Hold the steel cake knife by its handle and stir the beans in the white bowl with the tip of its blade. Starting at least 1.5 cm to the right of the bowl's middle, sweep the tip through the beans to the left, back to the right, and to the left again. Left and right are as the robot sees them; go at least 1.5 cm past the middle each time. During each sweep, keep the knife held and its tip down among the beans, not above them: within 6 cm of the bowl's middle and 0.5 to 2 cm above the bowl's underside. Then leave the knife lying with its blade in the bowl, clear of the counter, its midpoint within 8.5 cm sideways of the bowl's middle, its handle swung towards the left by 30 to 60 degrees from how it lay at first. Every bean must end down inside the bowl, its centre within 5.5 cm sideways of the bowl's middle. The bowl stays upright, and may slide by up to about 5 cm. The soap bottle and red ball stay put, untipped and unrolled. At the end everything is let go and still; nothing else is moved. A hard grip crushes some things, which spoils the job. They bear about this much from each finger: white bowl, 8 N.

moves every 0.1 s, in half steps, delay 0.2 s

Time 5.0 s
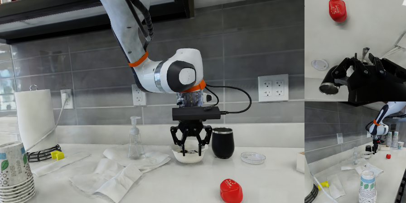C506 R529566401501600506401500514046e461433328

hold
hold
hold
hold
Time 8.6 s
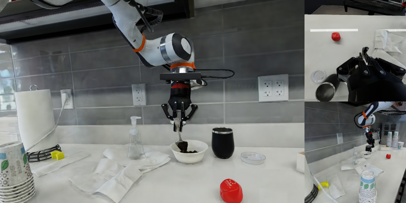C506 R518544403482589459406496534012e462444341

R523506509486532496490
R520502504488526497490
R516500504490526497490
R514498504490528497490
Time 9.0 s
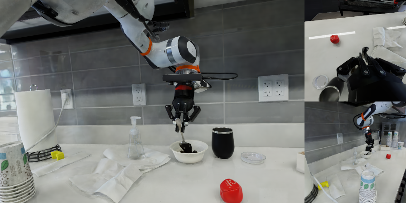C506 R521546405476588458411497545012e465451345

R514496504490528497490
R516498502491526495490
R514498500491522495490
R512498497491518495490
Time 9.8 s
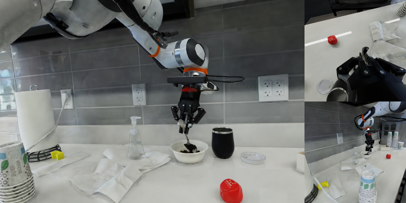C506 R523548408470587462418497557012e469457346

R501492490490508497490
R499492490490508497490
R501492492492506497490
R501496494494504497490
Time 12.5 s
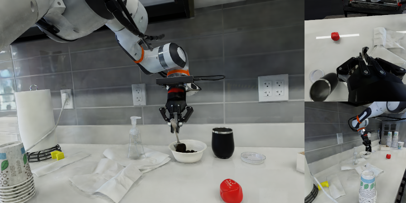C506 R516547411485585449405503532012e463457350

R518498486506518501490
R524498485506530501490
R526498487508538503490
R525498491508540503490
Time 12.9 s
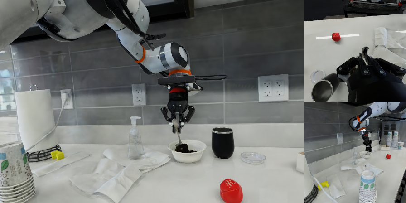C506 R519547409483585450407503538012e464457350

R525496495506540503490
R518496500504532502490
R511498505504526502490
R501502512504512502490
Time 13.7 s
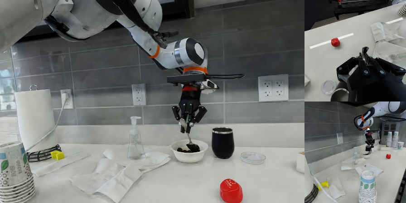C506 R524547406473586457418502557012e468458347

R470502519502466502490
R476504513502466502490
R481504508502470502490
R485504504504472502490
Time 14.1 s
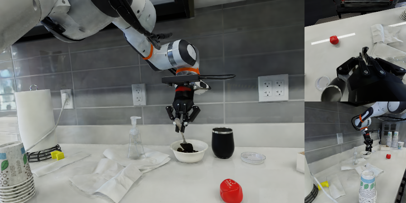C506 R519547410478586453411502546012e466458349

R485504504504472502490
R490504503504478500490
R490502503504482500490
R490500503506482501490
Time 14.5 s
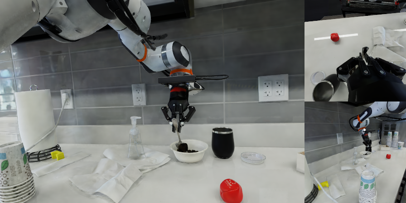C506 R517547411483585450407502536012e464458350

R492498501506486501490
R492498499506488503490
R494498499506492503490
R494498499506492503490
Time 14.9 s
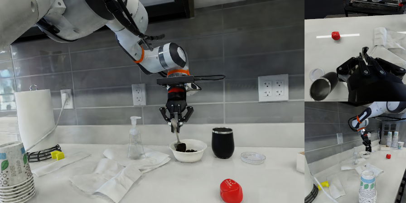C506 R517547411485585449405502532012e463457351

R494498497506494501490
R494498497506494501490
R494498497504494502490
R494498495
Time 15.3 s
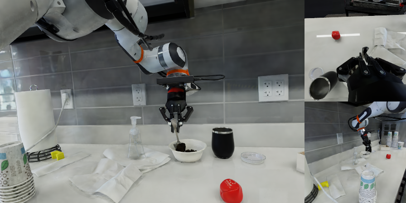C506 R517547412486586450405502530012e462456350

R496502496
R500504496
R502506496
R504504498
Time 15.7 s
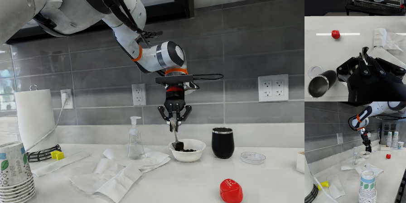C506 R515547411486586451404501528012e462454349

R504502500
hold
hold
hold
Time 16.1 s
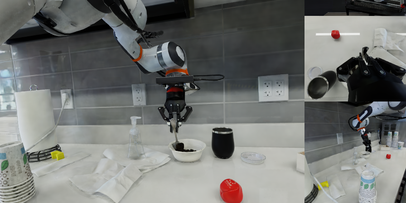C506 R516547411486586451404500528012e462454349

hold
R497490492502504498490
R490480483506508497490
R487478476511514495490
R479478469515518494490
R475486471519526492490
R471498474523530493490
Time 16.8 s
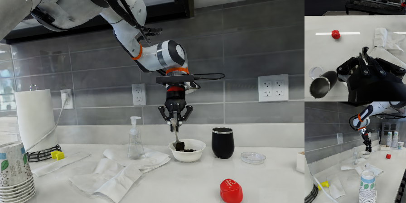C506 R516546410487588454405501530012e461450346

R466512482527536491490
R465522490531542490490
R466530498534546486490
R465534504534548484490
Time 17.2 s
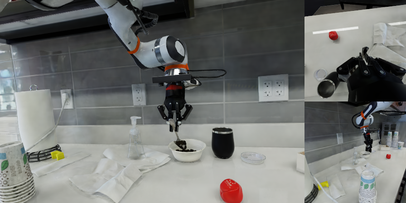C506 R515547409487593467409502542012e458441339

R465534508532548482490
R464534512532548482490
R466536514530546481490
R468536512528544481490
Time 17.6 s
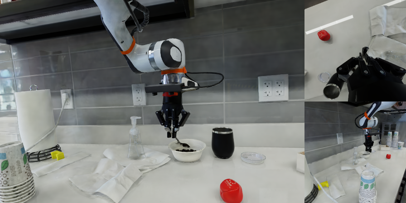C506 R512554411492598485419503559012e455435334

R475536511524542483490
R479536512522538484490
R485530510517532488490
R489524507513528489490
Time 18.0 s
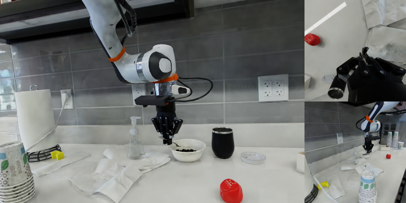C506 R508560415501600498431502572012e451432332

R496514504509522493490
R500510502506516497490
R504506500504514498490
R508506501504512498490
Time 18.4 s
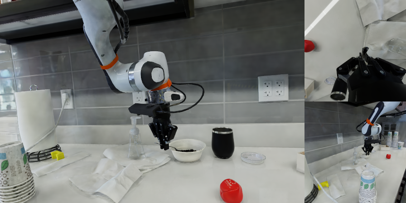C506 R506564416505600503437501577012e450432332

R508504501502510498490
R506502501502510498490
R506500501502510500490
R506500501502508500490
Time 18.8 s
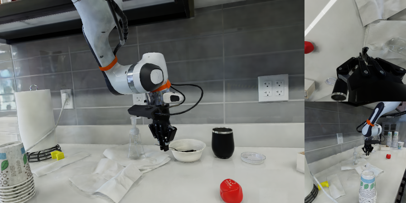C506 R506565416506600503438501578012e449432333

R508500501502508500490
R506500503502508500490
hold
hold
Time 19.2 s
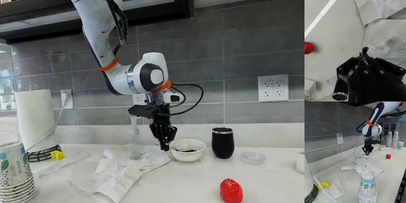C506 R507565415506600504440501580012e449432333

R500504502
hold
hold
R502502500500498500540
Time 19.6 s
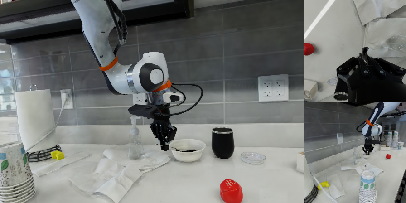C506 R507565416506600504441500581012e449432333

R500500500500498500540
R500496502500498500540
R500496500500498500540
R500480500500498500540
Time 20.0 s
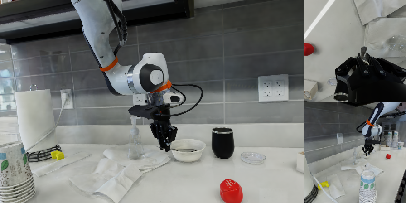C506 R507565416506600504441500581031e449432333

R500464500500498500540
R500426500500498500537
R498392500500498500528
R496374496498498502520
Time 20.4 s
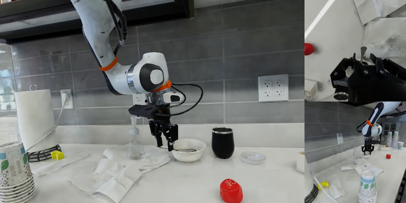C506 R507563416507600505441500581064e448431331

R495368489496498502511
R496392485494500501500
R496420481494500499500
R498454482492500499500
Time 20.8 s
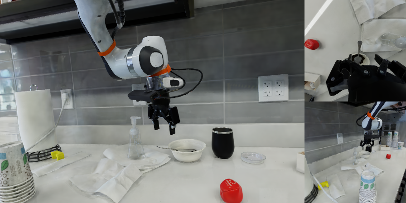C506 R507547418506600507441498581084e447427326

R498476484492498499500
R500488484492498499500
R500490486492498499500
R502490486492498499500
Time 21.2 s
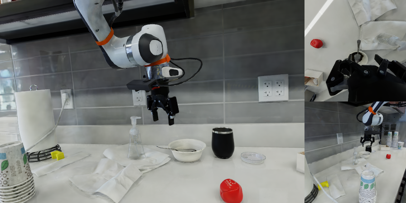C506 R507543418506600507441497581083e446425322

R502490486492498499500
R501488490494500497500
R501488494
R500492496
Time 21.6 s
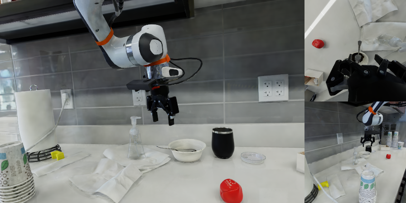C506 R507542416506600505440500580083e446425322

R498496498
R500498500
hold
hold
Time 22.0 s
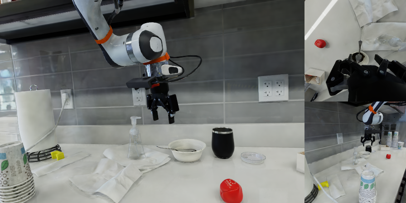C506 R507541416507600504441501581083e445424321

hold
hold
hold
hold
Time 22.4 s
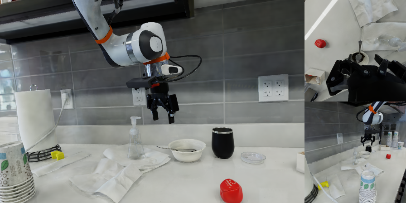C506 R507541416507600504441501581083e445424321

hold
hold
hold
hold
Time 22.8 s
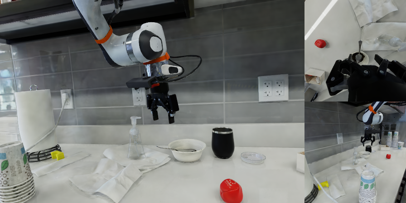C506 R507541416507600504441501581083e445424321

hold
hold
hold
hold
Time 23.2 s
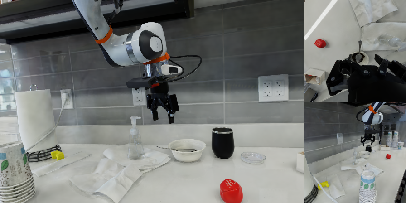C506 R507541416507600504441501581083e445424321

done
